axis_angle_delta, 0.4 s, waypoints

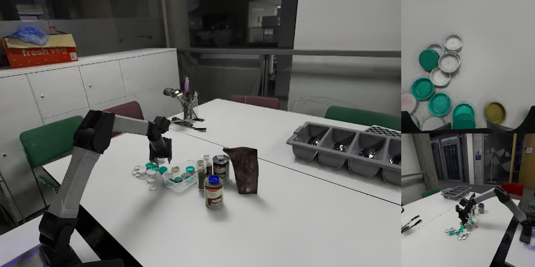R 516 164 57, 44 39 -81, 70 -71 4, 52. Camera -49 -652 640, 65 64 -41, 68 -73 -6

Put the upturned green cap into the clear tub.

position: -1.2 0.0 -3.4; rotation: -0.28 0.95 0.16 3.9
